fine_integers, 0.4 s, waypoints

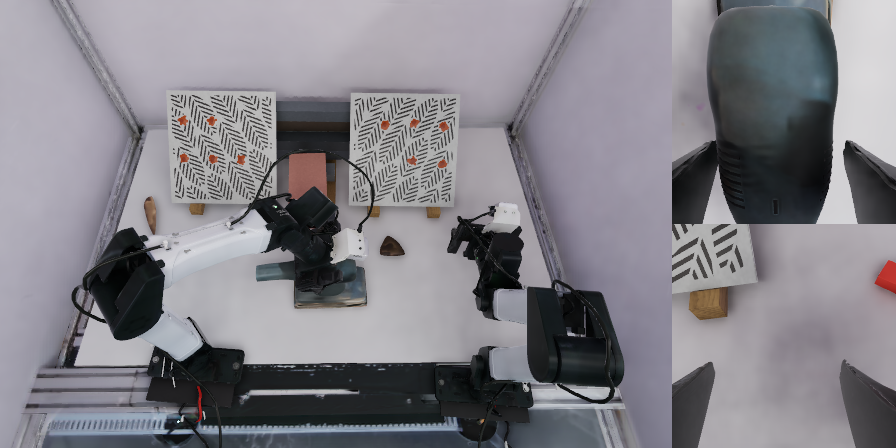R 343 -304 77, 96 1 -29, -1 -100 -8, 81. L 198 53 106, 3 -48 -88, -99 -11 3, 81. Camera -173 -6 928, 51 4 -86, 8 -100 0
34344,-30375,7682,-24776,926,-18320,8060,19827,5306,10625,20470,-18243,5007,8060

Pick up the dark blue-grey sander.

34351,-30375,7694,-24772,926,-18325,8060,19941,5926,6600,20864,-18464,4836,8060
